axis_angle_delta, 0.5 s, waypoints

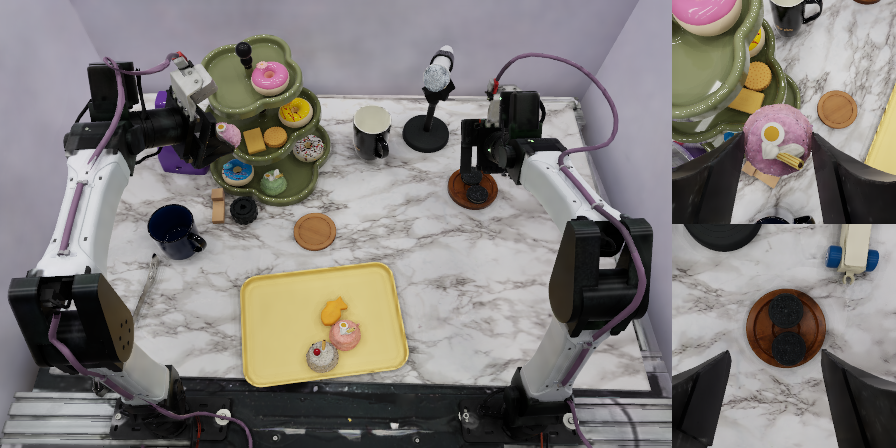R 477 -276 131, 71 4 -71, 5 -100 0, 74. L 413 217 277, 55 -73 -41, -81 -58 -5, 54. Camera -165 16 955, 51 0 -86, 1 -100 0

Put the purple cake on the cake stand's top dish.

right position: 0.0 0.0 0.0; rotation: 0.56 -0.16 0.81 0.1; gripper: 7.5
left position: 11.7 5.3 4.1; rotation: -0.90 -0.36 0.24 7.7; gripper: 1.4
